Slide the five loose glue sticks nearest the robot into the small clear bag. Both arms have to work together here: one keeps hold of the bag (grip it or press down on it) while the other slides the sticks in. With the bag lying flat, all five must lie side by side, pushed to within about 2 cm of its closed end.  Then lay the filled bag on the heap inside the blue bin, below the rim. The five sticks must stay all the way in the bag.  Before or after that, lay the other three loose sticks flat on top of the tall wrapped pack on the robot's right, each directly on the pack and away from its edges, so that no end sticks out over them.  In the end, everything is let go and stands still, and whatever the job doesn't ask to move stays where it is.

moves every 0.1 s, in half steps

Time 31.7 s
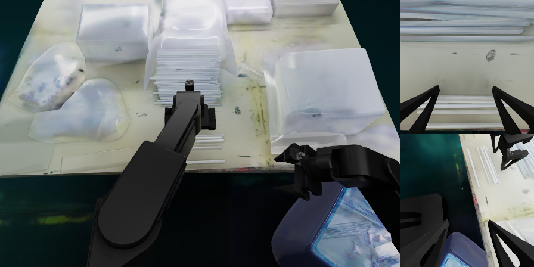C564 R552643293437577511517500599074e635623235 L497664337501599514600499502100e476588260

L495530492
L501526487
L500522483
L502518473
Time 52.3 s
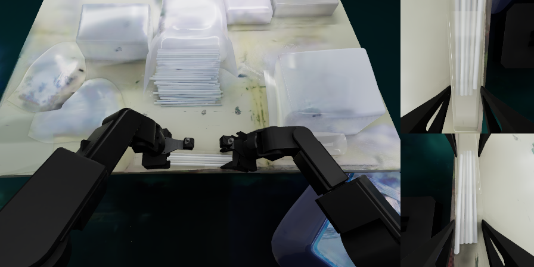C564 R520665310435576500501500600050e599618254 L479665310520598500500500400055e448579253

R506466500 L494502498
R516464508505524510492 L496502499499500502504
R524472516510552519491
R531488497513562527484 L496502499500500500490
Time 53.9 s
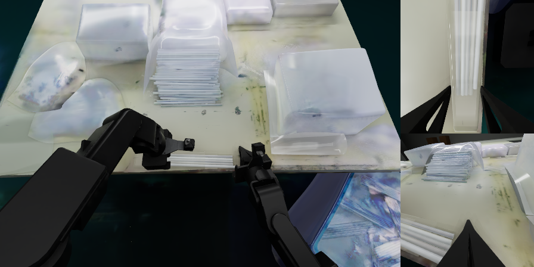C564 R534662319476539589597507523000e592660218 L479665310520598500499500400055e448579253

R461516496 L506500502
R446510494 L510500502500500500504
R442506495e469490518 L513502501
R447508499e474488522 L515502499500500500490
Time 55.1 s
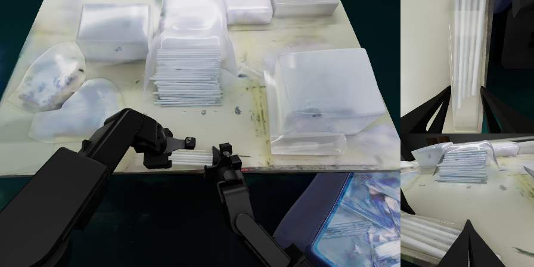C564 R514662319477539589597508522000e579656225 L480665310520598501501501400055e448579253

R463514496 L512502496
R464514494 L510502497500502500504
R464514494e488484521 L508502497
R472514494e493486519 L508502497499502497490
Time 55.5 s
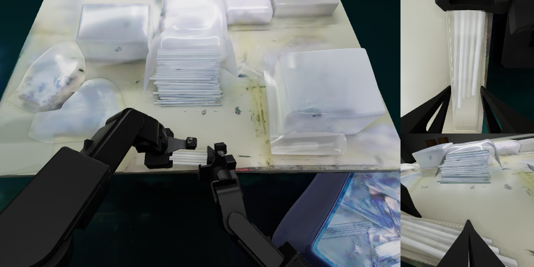C564 R510662319477539589597510521000e576655226 L480665311519598501501501400055e449579254

R481514495498496495500 L506502496
R487512495 L506500496498502499504
R490514494 L506502496
R487512495 L506502496498500499490
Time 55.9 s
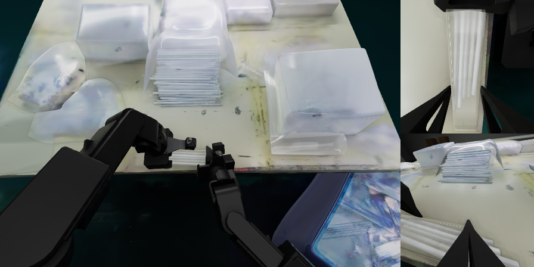C564 R509662319477539589597509521000e576654227 L480665311518598501501500400055e449579254

R489512496 L508500497
R487512495 L508502497501502498504
R488514493 L506502496
R502500494 L506500496499502497490
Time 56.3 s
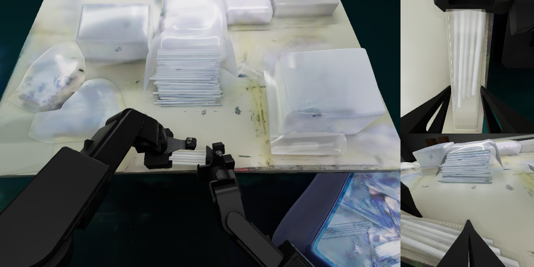C564 R509663319477540589597509521000e577654228 L480665311519598501501501400055e449579254

R517488494 L506500496
R543484495 L505500498500500500504
R569486499
R585494501e582504493 L494500500500498500490
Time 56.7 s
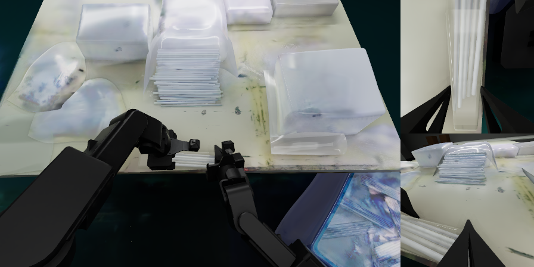C564 R518660319476540588597508523000e584654228 L482666310519598500499500400055e449579254

R589504496e582506487 L488500504
R583506496 L488500504500496500504
R566510491 L488500504
R534518494 L489502502499498502490
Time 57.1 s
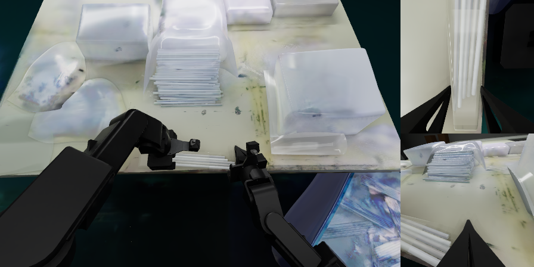C564 R532662319477540588597507522000e597655225 L483665309520598499499499400055e449579254

R514524497 L493500502
R500526496 L492502503502498501504
R500530494 L495500502
R491528495 L496500499500500500490
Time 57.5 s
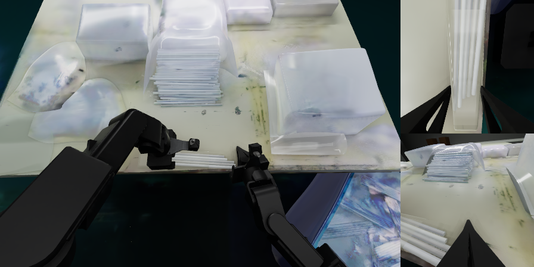C564 R533663319476539589597507523000e597655224 L482666310520598500500500400055e449579254

R480524496
R467516496 L496500499500500500504
R459510495
R458506497 L498500499500500500490
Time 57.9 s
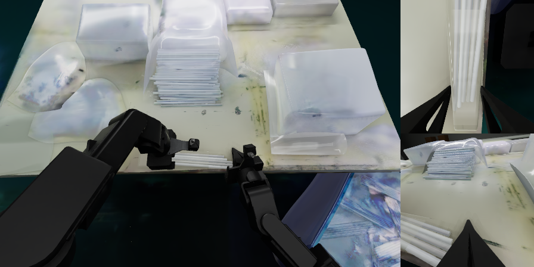C564 R529665319476540589597508522000e594656224 L482666310520598500500500400055e449579254

R460508497
R460508497 L498500499500500500504
R458508499
R460506499 L499500502500500500490
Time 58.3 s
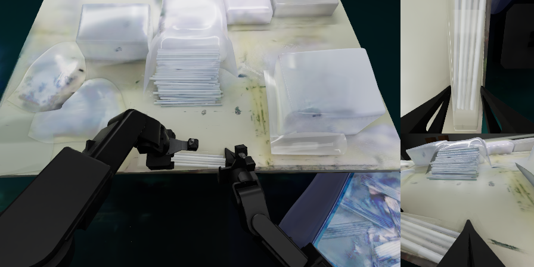C564 R523665319476540589597509522000e589656225 L482666310520598500500500400055e449579254

R460506499
R458504499 L502500501500500500504
R456504498
R451504498 L502500501500500500490
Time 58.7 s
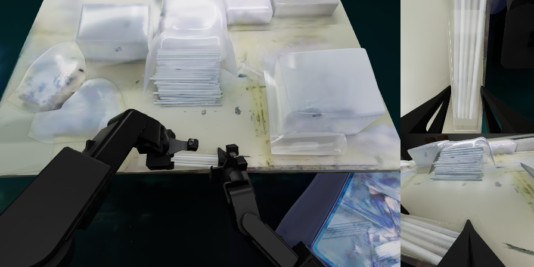C564 R518664319477540589597509521000e585655227 L482666310520598500500500400055e449579254

R452506496
R455506495e476484518 L502500501500500500504
R461508496e480484518
R464506499 L502500501500500500490
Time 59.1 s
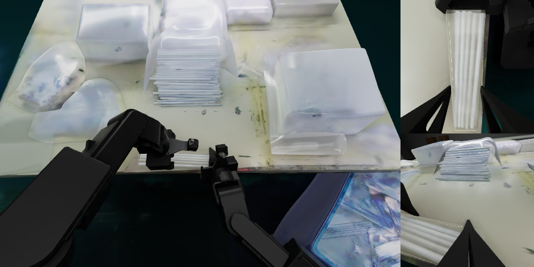C564 R511664319477539589597508522000e581653229 L482666310520598500500500400055e449579254

R469508497
R475508497 L500500500500500500504
R478508496
R479506494 L503500497500502500490
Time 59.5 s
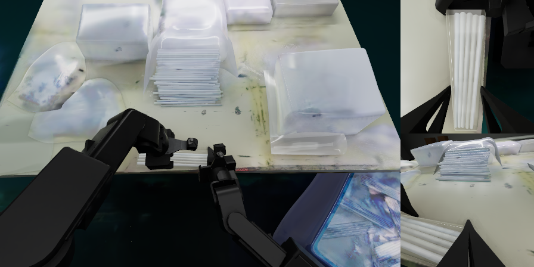C564 R511664319478539589597508521000e579652230 L481666310519598500500500400055e449579254

R479508494
R479506494 L503500499500500500504
R481506495
R479506492 L503500499500500500490
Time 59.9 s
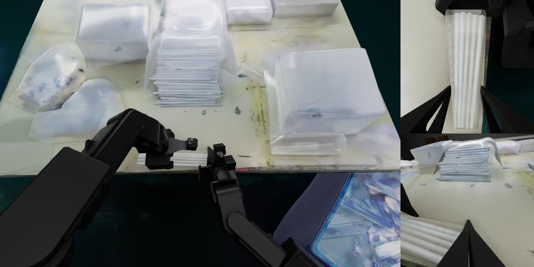C564 R511664319478539589598508521000e579652230 L481666310519598500500500400055e449579254

R481506493
R481506493 L503500497500502500504
R481506493 L503500497
R483506493 L505500498500502500490
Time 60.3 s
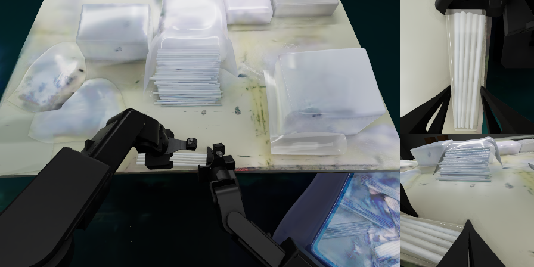C564 R510664319478539589598508521000e579652230 L481666310519598500501500400055e449579254

R484506492 L505500498
R484506492 L503500497500502500504
R497500492 L503500497
R509494493 L505500498498502499490
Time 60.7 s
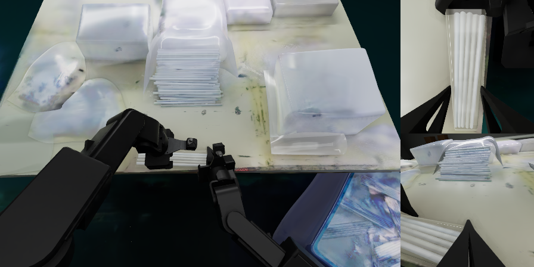C564 R510664319478540589597508521000e580652231 L481666310519598500501500400055e449579254

R516468491496480494500 L505500498498502499516
R521446491494466489500 L503500499500500500517
R526444495496454483517 L495478502502498501520
R520442504496446481517 L492456499500500500509
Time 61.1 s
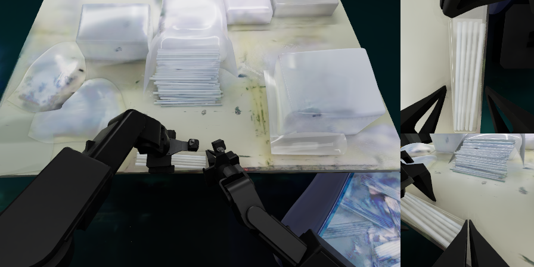C564 R510661315457552574587503548009e591646235 L482665308520598498499498400075e448578253

R516454502496442477533 L460438504502490501505
R513462501494440476521 L425422516506476500500
R513476501492442476531 L394426514506468502500
R518486509491446473522 L390438507501468503500
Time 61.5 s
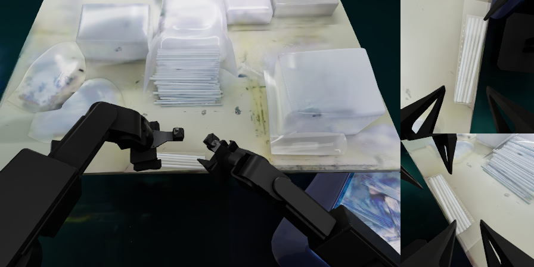C564 R506654310437564543553496585049e600631246 L471653309521598501514498401078e439572248

R520498510489446472532 L407454507508454495506
R518500515489446472522 L420460512518436486506e399490429
R504504519490458475516 L420470495518436481509e390500414
R480506518491470479506 L436474494519436473507
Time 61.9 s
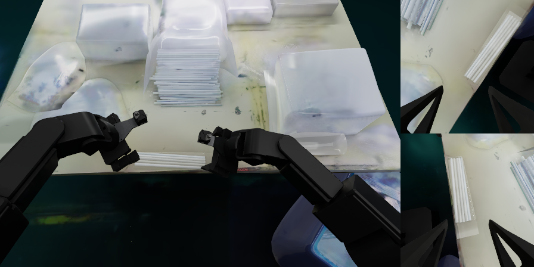C564 R506655309438578513516496599078e596614256 L455646313524594524557506418087e422570236

R454514503491470486500 L443486491518438477510
R450522508492474488500 L446492490518436477507
R480516518495492492500 L440494488516436476509
R508506524498506493500 L440492488516436476506
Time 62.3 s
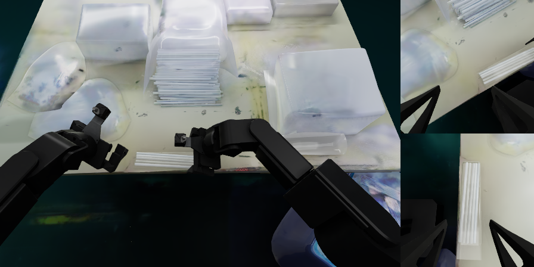C564 R496657308442582499498500600080e578605260 L443643314521584550590503457098e411572223

R523504518 L468496490510466487500
R520502514 L494502487501494496500
R518500514 L499502497
R517500511
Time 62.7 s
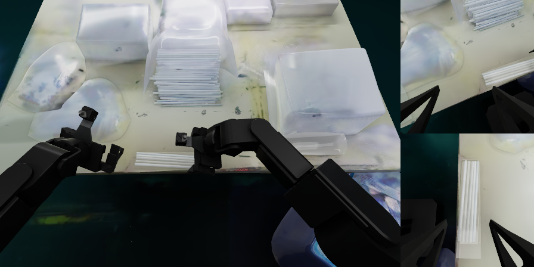C564 R497657309443582499499500600080e578605260 L441643313520582554594500465100e408573220

R515498510 L494500500
R508498507 L494500500
R499496502 L496500500
R497496501 L496502500
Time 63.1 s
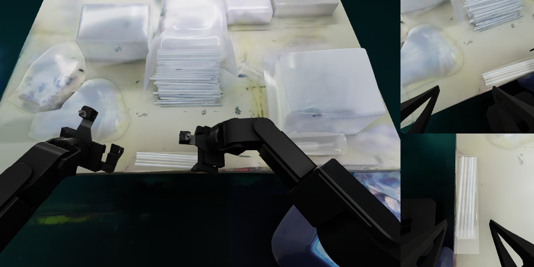C564 R499658310443582500500500600080e580605260 L441643313520582554594500465100e408573220

R497496501 L496502499
R498496499 L496502499
L496500500
L496500500
L496500500
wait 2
R496514499
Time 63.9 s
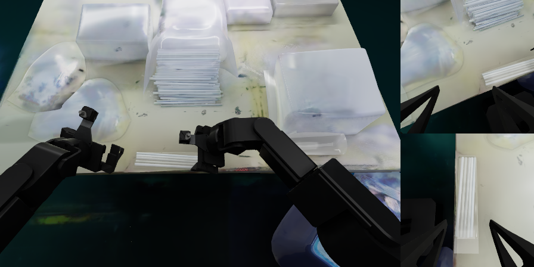C564 R499658310443582500500500600080e580605260 L441643313520582554594500465100e408573220

R493528495500504500500
R495538492
R495542485
R496546481494500498491
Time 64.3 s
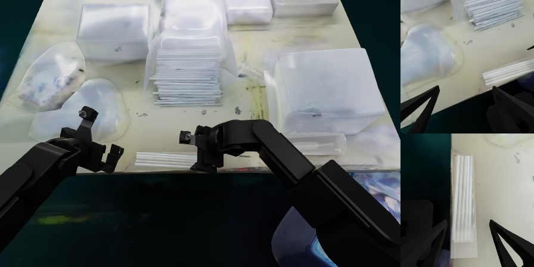C564 R499660311443582503503498600078e580606260 L441643313520582554594500465100e408573220

R497542486496500499491
R496534488496500499480
R496526488494500498486
R492520486496498499493
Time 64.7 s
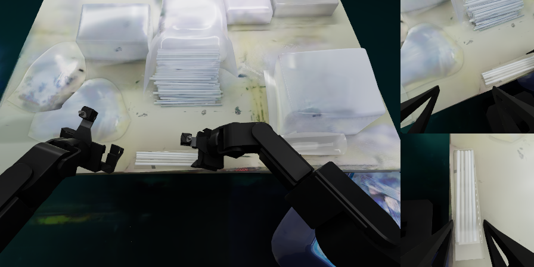C564 R499663311442582504503498600056e579607259 L440643313520582554594500465100e408573220

R492518486
R492520486
R492520486
R492520486496498499491
R492520486496498499491
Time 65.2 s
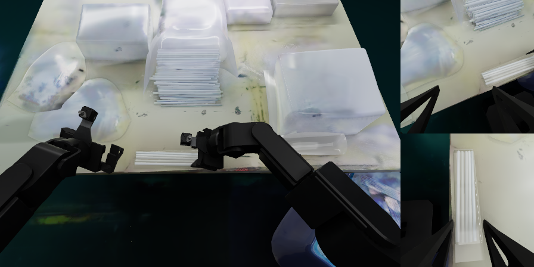C564 R499663311442581504504498600056e579607259 L440643313520582554594500465100e408573220

R494520487497500497492
R496518488496500499492
R495518485496498499492
R502492479
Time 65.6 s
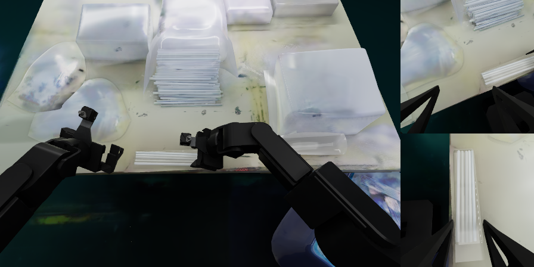C564 R499662311443582503504499600055e581607259 L440643313520582554594500465100e408573220

R510466474
R531456454499504504490
R556452449502512505490
R585464415502516507490
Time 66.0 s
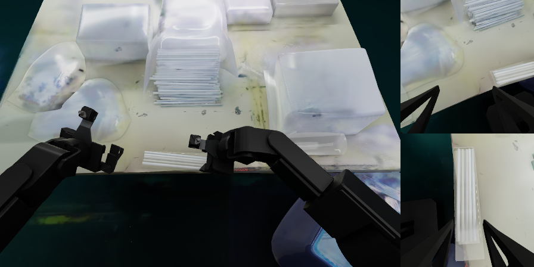C564 R508657305447584508514500599055e596614255 L440643313520582554594500465100e408573220

R593474393502524507490
R602474375503526510490
R612472366503528508490
R624474368504530506490
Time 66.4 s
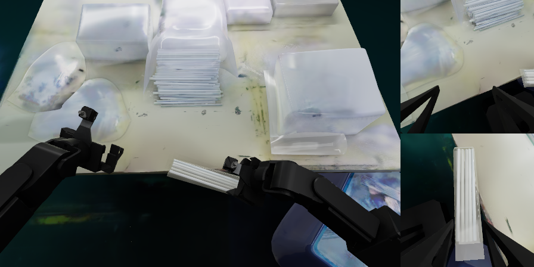C564 R529655288449584519537501593055e621626241 L440643313520582554594500465100e408573220

R627476373507530505490
R626488386507536505490
R621498399505540504490
R624510407503546503490 L539500532507492498500
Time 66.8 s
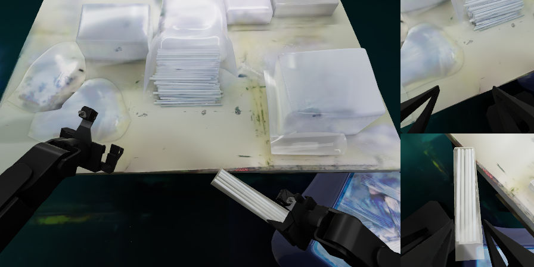C564 R555656270457583536565500576055e644631217 L439643314517581555595501468100e409573221

R632518414504552501490e596484370 L579500567511484498500
R635526417502552501490e586470366 L631502583512488496500
R638528421501552498490 L651498591517492496500
R637532424500554500490 L633498584516488493500
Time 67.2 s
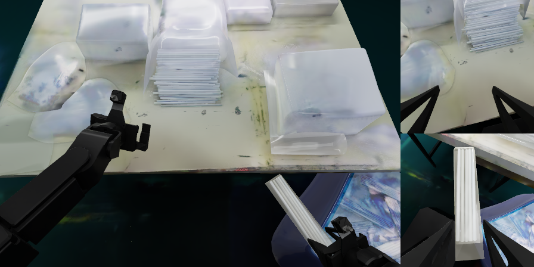C564 R584663256476582552591500542055e660626192 L458643329511574566598503481100e420576235

R635534428500554500490 L611504584515482495500
R635542434498554499490 L612504588514482497500
R632550442496554499490 L620502588515484495500
R630560452499552497490e509480405 L609508585515482495500
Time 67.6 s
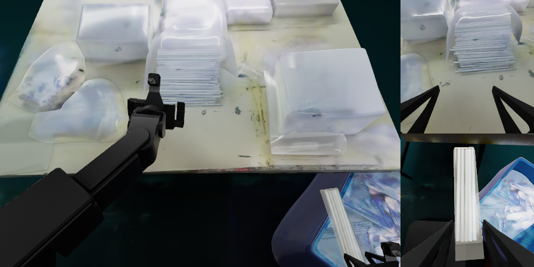C564 R610671245497581558600501504055e667618172 L478643346503566575600502494100e439582249

R632570463499550497490e498500407 L592516579515480495500
R638592472498554499490 L559530564508486497500
R635602479499552497490 L539538548501494498500
R635612484499552497490 L509540542500494500500
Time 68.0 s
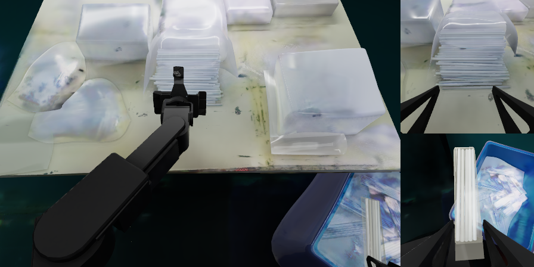C564 R635687242517580558596501471055e664622158 L489648357499562579600501500100e458589257

R634618486499552497490 L504544540
R632622485499552497490 L507550537
R630622486499552497490 L510552534
R610610500501546498490 L505530521
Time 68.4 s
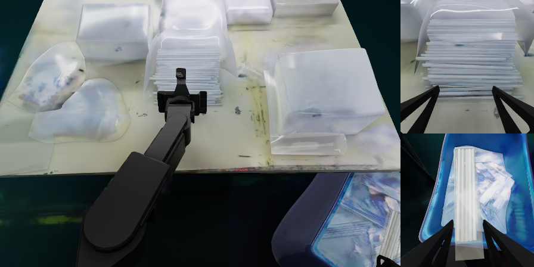C564 R658710240536579550581499442055e656635154 L491658363500562578600500501100e469595259

R590606501501540498490e444576521 L496508509499494502500
R561600498500526500490e450564523 L504492506
R545594494501516498490 L504490506
R534588494499510497490 L510490506
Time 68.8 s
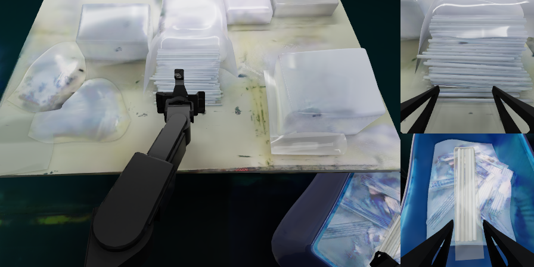C564 R669728241543578546572501431055e647646159 L489659364497562578600501503100e472596259

R527590496499508497490 L513490505
R515592499498506499490 L513490505
R512596492496508499490 L516494502
R510562491496506499490 L508494501
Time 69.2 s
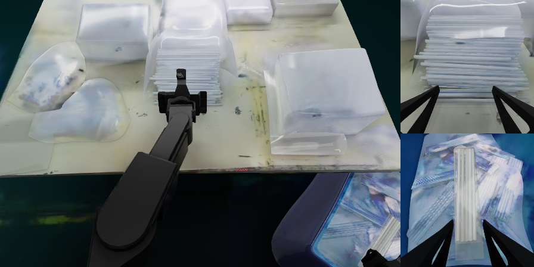C564 R672744242546577545570501428055e641652166 L490659364498562578600500502100e473596259

R504528489496504500490 L501494503
R504504495 L499496502
L499494502
L499496502
L499494502
L499496502
L501496503
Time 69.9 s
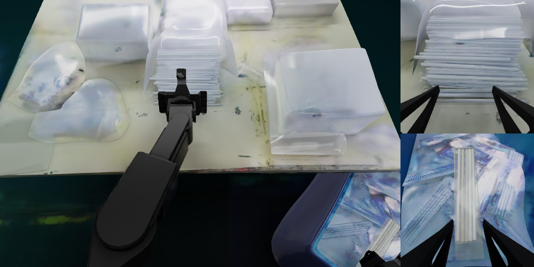C564 R672746241546577544569500428055e640653168 L490659364498562578600500503100e473596259

hold
hold
hold
hold
R499506502
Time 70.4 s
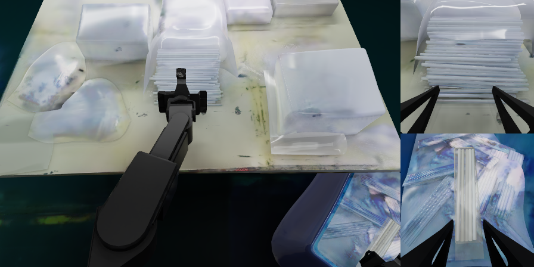C564 R672746241546577544569500428055e640653168 L490659364498562578600500503100e473596259

R499512502
R502512501
R496516500
R491520501
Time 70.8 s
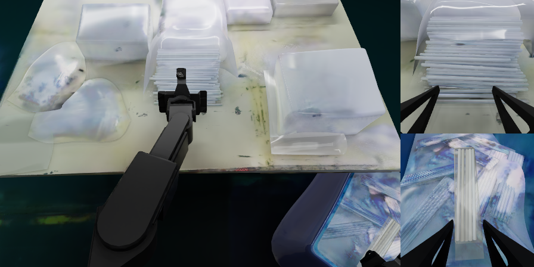C564 R674747241547577544569500428055e640654170 L490658364498562578600500503100e473596259

R490520498
R492518499
R494518500
R494518500
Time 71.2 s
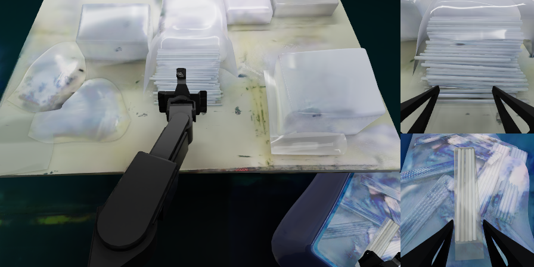C564 R674750241547576545569500428055e639655172 L490658364498562578600500503100e473596259

R489520500
R489522496
R500500500500500500490
R500500500
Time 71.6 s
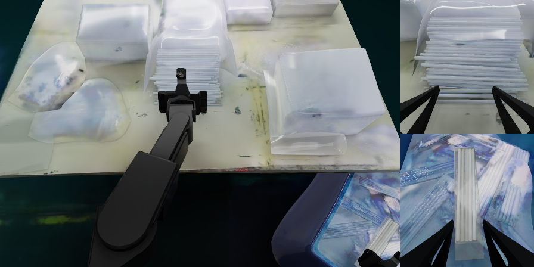C564 R674751242547576545569500428055e638655174 L490658364498562578600500503100e473596259

hold
hold
hold
L492514503506498500500
L484528509511498500500
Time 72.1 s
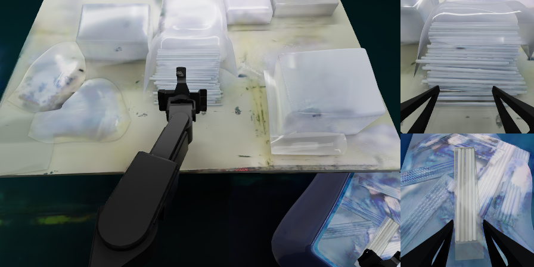C564 R674751242547576545569500428055e638655174 L490657366498558581600500502100e474596259

L480546503506498500500
L474562494502494501500
L480558490
L487544490
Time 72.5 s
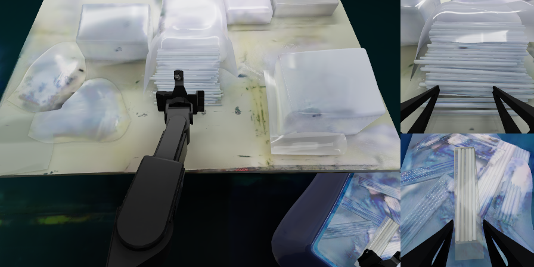C564 R674751242547576545569500428055e638655174 L489660368498554584600500503100e480600259

R499500497500500500514 L491540484491498501500
R501500498500500500510 L490546477485498501500
R499500502500500500519 L492546471483498500500
R499500502500500500512 L495542470483500500500
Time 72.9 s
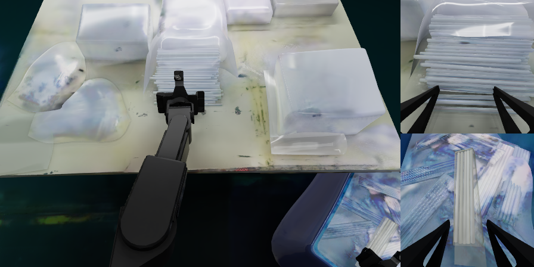C564 R674751242547576545569500428072e638655173 L489662366496559580600500505100e480600259

R496486499500500500509 L497542469479502498500
R495474496 L487534472479500498500
R487462499 L489534468479500498500
R497458497 L489536463477500499500
